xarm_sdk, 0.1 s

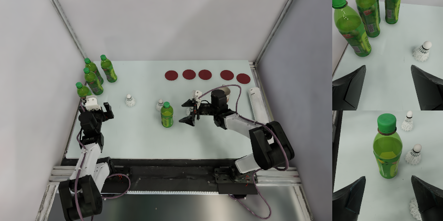R 278 -53 145, 17 96 -22, 98 -17 -1, 86. L 305 366 146, 96 15 -22, 16 -99 2, 85. Camera -178 4 939, 51 3 -86, 1 -100 -2
right.set_servo_cartesian([277.5, -52.8, 145.4, -177.2, -77.5, 77.2])
right.set_gripper_position(850)
left.set_servo_cartesian([304.9, 366.3, 146.3, 175.4, -77.2, 13.8])
left.set_gripper_position(846)

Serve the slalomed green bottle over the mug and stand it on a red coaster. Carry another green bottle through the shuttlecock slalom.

right.set_servo_cartesian([277.2, -52.7, 148.4, -178.4, -77.9, 78.5])
left.set_servo_cartesian([319.4, 409.0, 153.2, 179.7, -77.6, 16.3])
left.set_gripper_position(847)
